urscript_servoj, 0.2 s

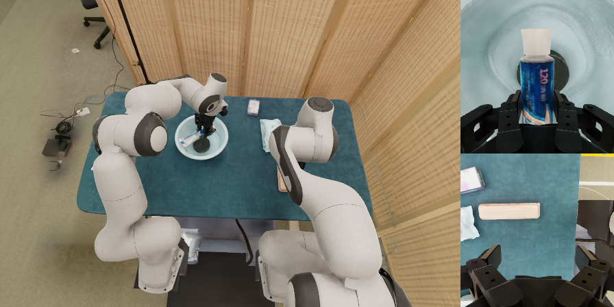R joints -1 -39 0 -153 -1 112 44, 326 -255 304, -4 -2 -100, -100 -2 4, 85. L joints 15 34 -34 -106 31 113 -34, 548 137 98, -23 26 -94, -72 -69 -1, 35. Camera -129 -24 1196, 46 1 -89, 6 -100 2
servoj([-0.0089, -0.6882, 0.0068, -2.6751, -0.0147, 1.9493, 0.7668]) # right
rq_move(0) # right
servoj([0.2565, 0.5858, -0.5933, -1.8563, 0.5375, 1.9684, -0.5886]) # left
rq_move(150) # left

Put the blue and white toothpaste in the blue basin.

servoj([0.2278, 0.6775, -0.5645, -1.7763, 0.5677, 1.9309, -0.6042]) # left
rq_move(254) # left
